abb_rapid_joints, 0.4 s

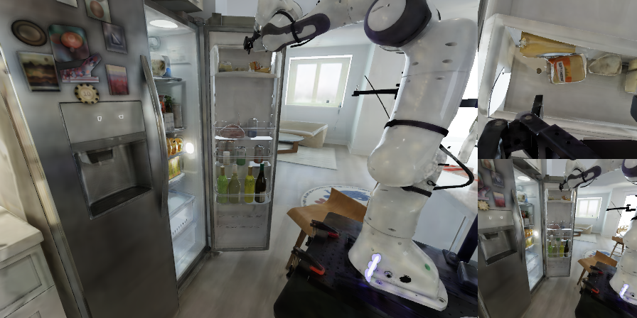R joints -22 1 2 -86 -49 140 42, 663 -324 1563, 59 -71 -40, 71 68 -16, 88. Camera 73 626 1344, 56 -77 -31, -80 -59 2
MoveAbsJ [-21.6,1.1,2.3,-85.8,-48.9,140.5,41.9], vmax, fine, tool0;
g_MoveTo 87.6;

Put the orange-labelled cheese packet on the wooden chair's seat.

MoveAbsJ [-21.7,2.1,2.2,-84.4,-50.4,140.9,43.1], vmax, fine, tool0;
